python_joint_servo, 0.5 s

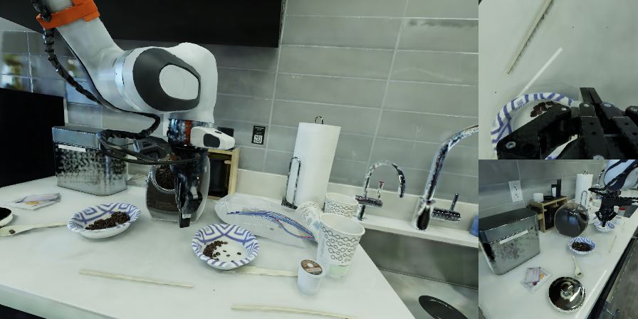R joints 16 10 -15 -127 3 137 26, 540 10 78, -2 -1 -100, 46 89 -2, 4. Camera 267 -280 301, 84 51 -18, 54 -84 11
arm.servo_j([0.284, 0.170, -0.266, -2.221, 0.045, 2.384, 0.452])
arm.gripper.move(0.004)

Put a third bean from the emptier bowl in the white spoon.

arm.servo_j([0.362, 0.047, -0.211, -2.382, 0.006, 2.442, 0.600])
arm.gripper.move(0.000)
